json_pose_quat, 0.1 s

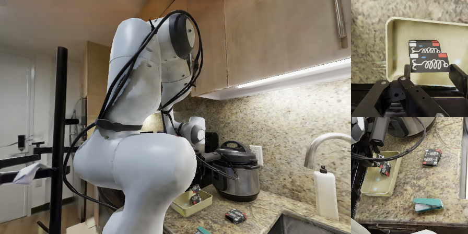R 409 259 99, -1 9 -100, -100 -8 1, 56. Camera -100 -287 404, 59 80 6, 81 -59 -4
{"arm": {"position": [0.409, 0.259, 0.099], "rotation": [0.029, -0.733, 0.679, 0.035], "gripper": 0.056}}

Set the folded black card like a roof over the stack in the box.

{"arm": {"position": [0.413, 0.261, 0.084], "rotation": [0.032, -0.731, 0.681, 0.035], "gripper": 0.046}}
